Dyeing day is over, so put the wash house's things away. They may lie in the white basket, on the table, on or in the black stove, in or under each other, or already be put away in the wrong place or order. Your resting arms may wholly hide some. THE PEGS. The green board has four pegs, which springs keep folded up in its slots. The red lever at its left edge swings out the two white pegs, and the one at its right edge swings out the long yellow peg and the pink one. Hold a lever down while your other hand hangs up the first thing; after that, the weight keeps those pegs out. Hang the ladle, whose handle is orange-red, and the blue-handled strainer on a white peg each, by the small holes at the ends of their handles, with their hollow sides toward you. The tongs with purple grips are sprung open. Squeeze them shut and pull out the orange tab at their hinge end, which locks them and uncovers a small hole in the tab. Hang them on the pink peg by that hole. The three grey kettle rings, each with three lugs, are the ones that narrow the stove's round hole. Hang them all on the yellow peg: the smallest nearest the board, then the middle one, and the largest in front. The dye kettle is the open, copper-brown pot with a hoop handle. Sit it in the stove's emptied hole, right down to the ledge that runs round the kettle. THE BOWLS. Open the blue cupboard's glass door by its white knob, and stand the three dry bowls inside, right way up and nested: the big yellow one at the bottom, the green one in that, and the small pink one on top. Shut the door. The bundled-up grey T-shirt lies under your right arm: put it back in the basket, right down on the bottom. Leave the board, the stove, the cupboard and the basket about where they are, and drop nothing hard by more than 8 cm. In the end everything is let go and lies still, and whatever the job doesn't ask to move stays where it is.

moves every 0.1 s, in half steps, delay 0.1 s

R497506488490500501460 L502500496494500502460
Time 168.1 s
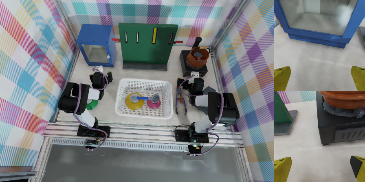C562 R590719390499547588600509496093 L440718399488542590599496515093

R495514474482498499460 L504500492490500503460
R488492457476494497462 L512470497490500505460
R479460447478492495482 L520430509496502504460
R467430438480486491491 L534382530506504504462
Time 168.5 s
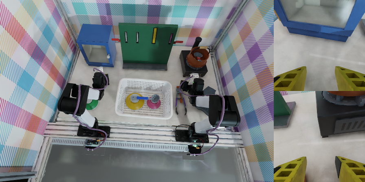C562 R589719385498555583600509496036 L442718397489548587599498514024

R460420432477480487500 L536362542510502505481
R448428427467472482500 L538368542506502506500
R440440417459466478500 L538378538504502508500
R426454414448456471500 L534380532502502508500
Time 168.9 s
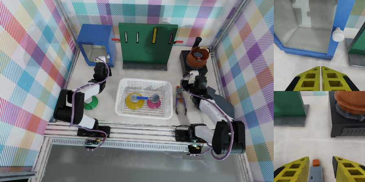C562 R581704378491559580600504508036 L448699405492542591599497510002

R421462408442450465500 L533378528502502508500
R425462402442444459500 L535370526506502508500
R433464395440440457500 L537366524508502508500
R446468381440438453500 L540374530508502508500
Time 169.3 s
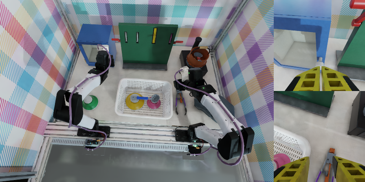C562 R565692369480575563593495536036 L456681412495538592600498506002

R457462370441438451500 L540384538508502506500
R475454359445436449500 L541416552506502506500
R491446354449434449500 L541446562502502506500
R499440362457434450500 L533476552500500506500
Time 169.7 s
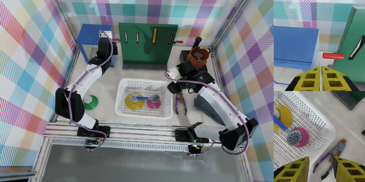C562 R552682355479590537573490567036 L463662419498531595600497503002

R499432372464434454500 L524486541500498506500
R475440409478436461500 L511486519
R453448444488438469500 L505480510
R431490481489448473500 L502478504504498504500
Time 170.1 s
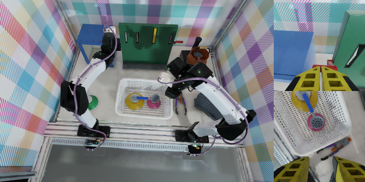C562 R543670341483596520543488590036 L467662425499532595600498502002

R416522508489458473500 L502480504
R419564522482470467500 L502480504
R425586526480476465500 L502480504
R437592525482484469500 L502482504
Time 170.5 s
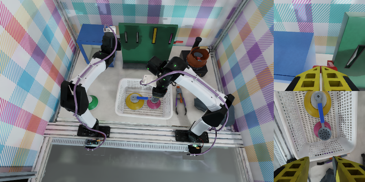C562 R525678344494599509519492598036 L467660425499531595600499502002

R441588527487486477500 L500492502
R441580529493490484500
R440578533497490490500 L498504502
R444574533500492494500 L500504502
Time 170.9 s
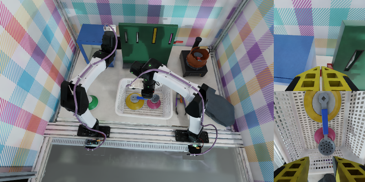C562 R515694349504600501514498599036 L467659426498530595600500502002

R449570529500494494500
R465552520500494494500
R477534513500494494500
R490514505500496494500
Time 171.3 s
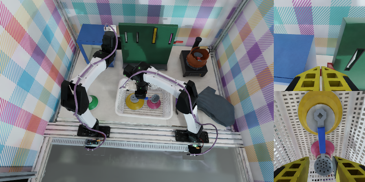C562 R508704352506600500512499599036 L467660426498531595600500502002

R498502502
hold
R504502498500496494500
R504502498500498494500
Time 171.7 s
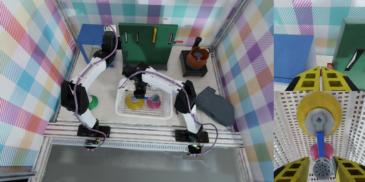C562 R507705353506600501512499599036 L467659426498531595600500502002

R504502498500498494500
R504502498498498494500
R508502496498498494500
R510502493498498494500
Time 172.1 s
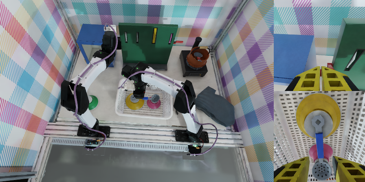C562 R506705354506600502511498599036 L467659426498531595600500502002

R512500491
R510500492
R508500494
R506500496
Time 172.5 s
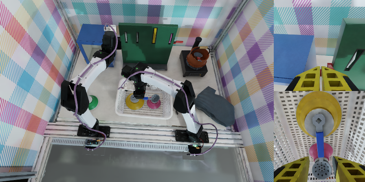C562 R507705353508600501510498599036 L467659426498531595600500502002

R504500498
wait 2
R498510502498498502500
R496520504498496502500
R498540506496494502500
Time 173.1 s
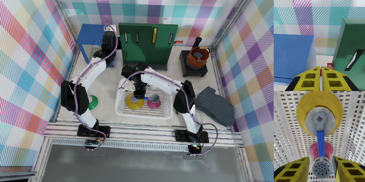C562 R508705352509600500509499600036 L467659426498531595600500502002

R498556508494492502500
R495560510496494504500
R489556513498498506500
R489552515500502506500
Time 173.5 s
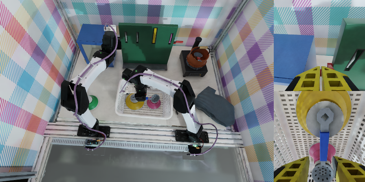C562 R509711351512599498505501600036 L467659426498531595600500502002

R491550512500502506500
R495540510498504506500
R496534508498504504500
R495524510498504506500
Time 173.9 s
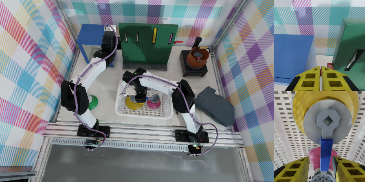C562 R510716351513599498504502600036 L467659426498531595600500502002

R493520510498504506500
R493516510498504506500
R493516510498504506500
R492516508498502506500
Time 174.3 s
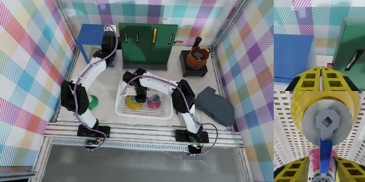C562 R510717351513599498505502600036 L467659426498531595600500502002

R494516508498502506500
R494514506
R494508502
R494504500
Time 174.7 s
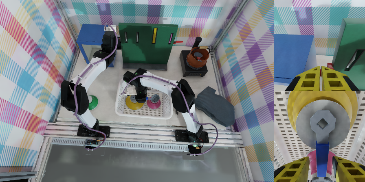C562 R510719353511599498505502600036 L467659426498531595600500502002

R496500498
hold
hold
hold
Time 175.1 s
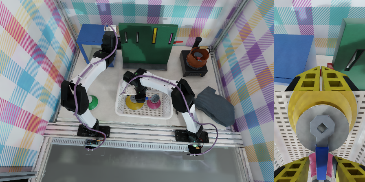C562 R509719353510599497505502600036 L467659426498531595600500502002

R502500498500500498463
R504500498500500498463
R502500498500500498486
R502500498500500498485
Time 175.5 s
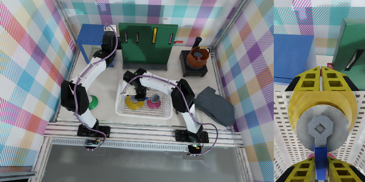C562 R509719352510599497505502600016 L467659426498531595600500502002

R502500498500500498485
R504498498
R506494496 L500498506502500498500
R510490493498500496490 L503500512
R513470489498502494490 L503510520506500498500
R519448487498502492490 L503524526506500498500
R525418485502504494490 L503548520
R527390487506504498490 L503570510504500498500
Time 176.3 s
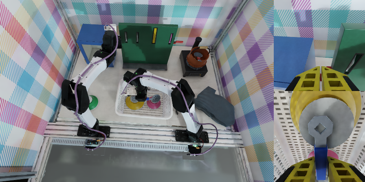C562 R510717351513599495506504600016 L468659428498527596600499502002

R541370482518508503490 L500592500
R553348479528512509490 L500602498
R552340497547520518490 L500594506498500500500
R547354514557528523490 L501590514
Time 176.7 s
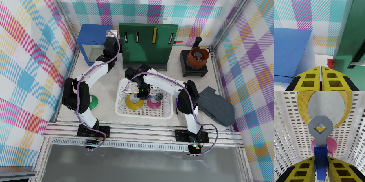C562 R514704350510600500509499600016 L468670427498528596600499502002

R519394551566538529490 L499580518498500500500
R484422587574546538490 L499578516496500502500
R454436618581550548490 L499564512
R437432633585554556490 L496554506494500502500
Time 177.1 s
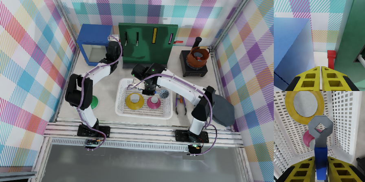C562 R518691354502597524525476594016 L469679430498528596600499503002

R435414635585556564490 L494544500
R439396635586558570490 L492540498494500502500
R448378627584558574490 L492538498
R458366618582560578490 L492538498494500500500
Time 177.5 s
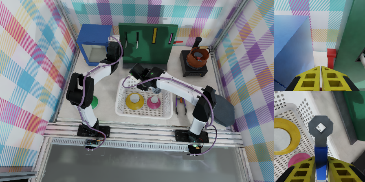C562 R511691369494585553550457575016 L469680431498528596600499503002

R469352608580560582490 L492540496494500502500
R481344599580560584490 L492540498494500502500
R494336588579560588490 L492536498494500502500
R504330582579560592490 L494528498494500502500
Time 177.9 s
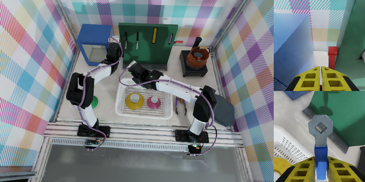C562 R506685381490565575575455548016 L468681431497528596600499503002

R508338578575560594490 L498528498492500502500
R510346578573558596490 L502524496492502502500
R504386582567552589490 L502524496492502502500
R494432584558544577490 L502524496492502502500
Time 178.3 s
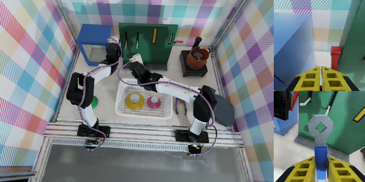C562 R505675391492539592594474520016 L468682431497527596600499504002

R482494585543536558490 L502524496492502502500
R476530579532528544490 L502522496492502502500
R483526569526522535490 L502522496492502502500
R489502561526518531490 L502522496492502502500
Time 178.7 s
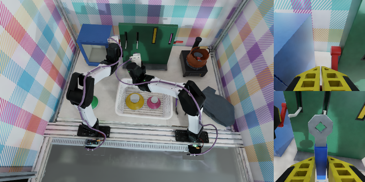C562 R500689403500528596599486504016 L468682431497527596600499504002

R497464554526514531490 L502522496492502502500
R499438552526512531490 L502522496492502502500
R500424544525512529490 L502522496492502502500
R498424536523510527490 L502522496492502502500
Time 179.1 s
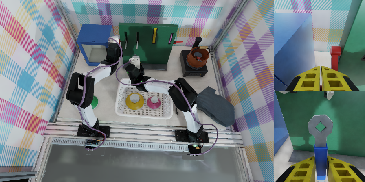C562 R501695409502527596599488501016 L468682431497527596600499504002

R497430526521508525490 L502522496492502502500
R497436520521508523490 L502522496492502502500
R497436518519506523490 L502522496492502502500
R497436516519506521490 L502522496492502502500
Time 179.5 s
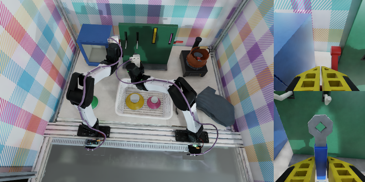C562 R501694410503526596599489500016 L468682431497527596600499504002

R497436516519506521490 L502522496492502502500
R497436516519506521490 L502522496492502502500
R499440516519506519490 L502522496492502502500
R501452512515506515490 L502522496492502502500
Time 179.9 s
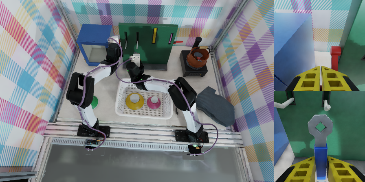C562 R500691411502523597600493500016 L468682431497527596600499504002

R502470506511506511490 L502522496492502502500
R502484502504504506490 L502522496492502502500
R502494500 L502522496492502502500
L502522496492502502500
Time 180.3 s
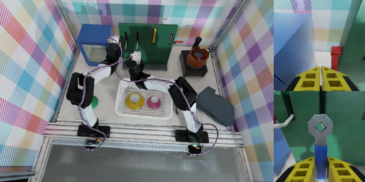C562 R500686412503518598600499497016 L468682431497527596600499504002

L502522496492502502500
L502522496492502502500
L502522496492502502500
L502522496492502502500
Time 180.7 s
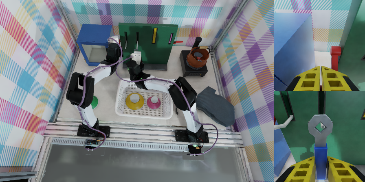C562 R500686412504518598600500496016 L468682431497527596600499504002

R500502502 L502522496492502502500
L502522496492502502500
R502502504 L502522496492502502500
R504504506 L502522496492502502500
R504506508 L502522496492502502500
R504506508 L502522496492502502500
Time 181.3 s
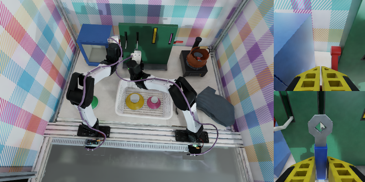C562 R501686413504518598600500496016 L468682431497527596600499504002

R502508508 L502522496492502502500
R500510506 L502522496492502502500
R499512510 L502522496492502502500
R497514512 L502522496492502502500
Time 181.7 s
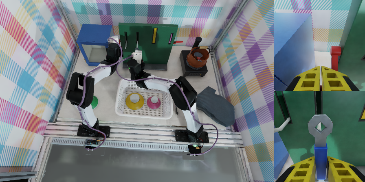C562 R502685414505517598600500495016 L468682431497527596600499504002

R495516514 L502522496492502502500
R495520512498496496490 L502522496492502502500
R492520508498494496490 L502522496492502502500
R492518504498494496490 L502522496492502502500
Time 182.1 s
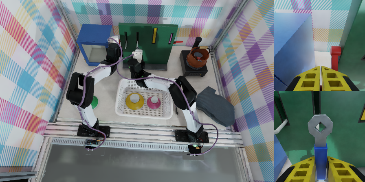C562 R502686415506517598600501494016 L468682431497527596600499504002

R492514502498494498490 L502522496492502502500
R492512502498494498490 L502522496492502502500
R492512502498494498490 L502522496492502502500
R492512502498494498490 L502522496492502502500
R494510502 L502522496492502502500
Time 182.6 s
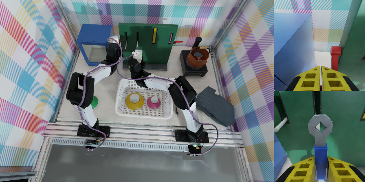C562 R502686415505518598600500495016 L468682431497527596600499504002

R496508500 L502522496492502502500
L502522496492502502500
L502522496492502502500
L502522496492502502500
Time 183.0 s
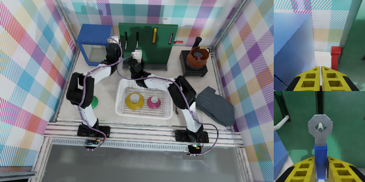C562 R501687416503518598600500497016 L468682431497527596600499504002

L502522496492502502500
R502504500 L502522496492502502500
R502504500 L502522496492502502500
R500506502 L502522496492502502500
R500506504 L502522496492502502500
R500508506 L502522496492502502500
R500506508 L502522496492502502500
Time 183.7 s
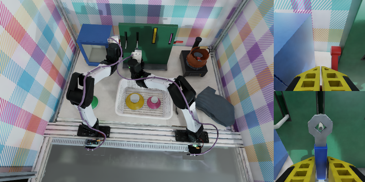C562 R501688416503518598600500497016 L468682431497527596600499504002

R501504510 L502522496492502502500
R499502510 L502522496492502502500
R497500510 L502522496492502502500
R497498512 L502522496492502502500
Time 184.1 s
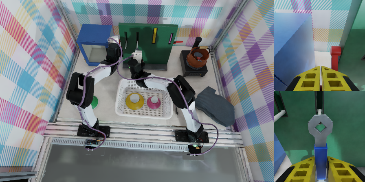C562 R502690417504519598600499496016 L468682431497527596600499504002

R499500512 L502522496492502502500
R499502512 L502522496492502502500
R501502512 L502522496492502502500
R503502510 L502522496492502502500
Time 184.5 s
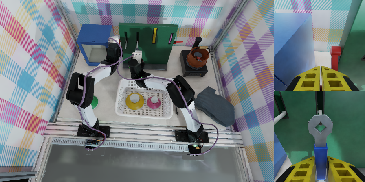C562 R501690417503517598600500496016 L468682431497527596600499504002

R503504510 L502522496492502502500
R503504510 L502522496492502502500
R502504506 L502522496492502502500
R500504500 L502522496492502502500
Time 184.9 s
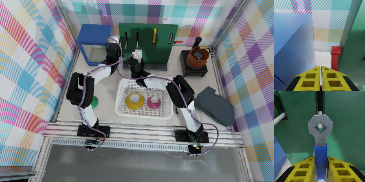C562 R501690419503517598600501497016 L468682431497527596600499504002

R500504498 L502522496492502502500
R500504498 L502522496492502502500
R500504498 L502522496492502502500
R500504498 L502522496492502502500
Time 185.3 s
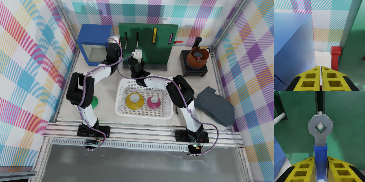C562 R501690419503517598600501497016 L468682431497527596600499504002

R500504498 L502522496492502502500
R500504498 L502522496492502502500
R500504498 L502522496492502502500
R500504498 L502522496492502502500
R500504498 L502522496492502502500
R500504498 L502522496492502502500
R500504498 L502522496492502502500
R500504498 L502522496492502502500
R500504498 L502522496492502502500
R500504498 L502522496492502502500
R500504498 L502522496492502502500
L502522496492502502500
L502522496492502502500
R502504498 L502522496492502502500
L502522496492502502500
R502504504 L502522496492502502500
R503506510 L502522496492502502500
R501508514 L502522496492502502500
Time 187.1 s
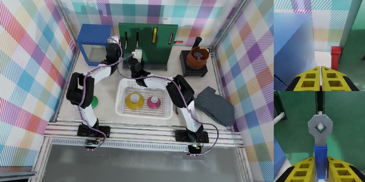C562 R501690419503518598600500497016 L468682431497527596600499504002

R499508518 L502522496492502502500
R499510522 L502522496492502502500
R499510522 L502522496492502502500
R501508522 L502522496492502502500
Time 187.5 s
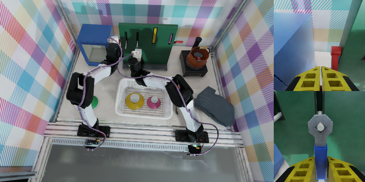C562 R501690421505518598600500495016 L468682431497527596600499504002

R501506518 L502522496492502502500
R501506514 L502522496492502502500
R501504510 L502522496492502502500
R499504510 L502522496492502502500
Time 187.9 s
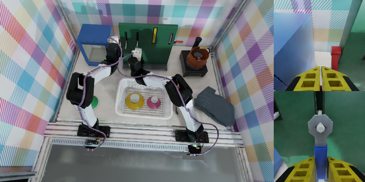C562 R501691422505518598600500495016 L468682431497527596600499504002

R499504510 L502522496492502502500
R499504510 L502522496492502502500
R500504508 L502522496492502502500
R500502504 L502522496492502502500
L502522496492502502500
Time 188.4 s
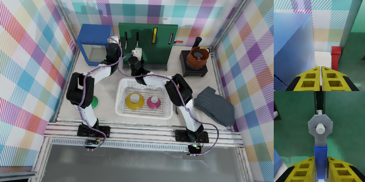C562 R502691423504518598600500496016 L468682431497527596600499504002

L502522496492502502500
L502522496492502502500
R500500500502500500518 L502524496492502502500
R500500500502500500518 L504524496490502503500
R500500500502500500515 L502524496492502502500
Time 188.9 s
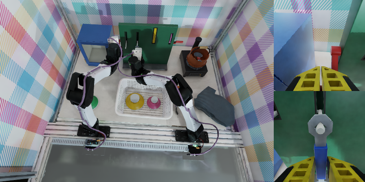C562 R502692423504519598600499496025 L468682431497527596600499504002

R500490498 L502522498492502502500
R500482496 L502522496492502502500
R500482496504500504500 L502522496492502502500
R501480482504502506500 L502522496492502502500
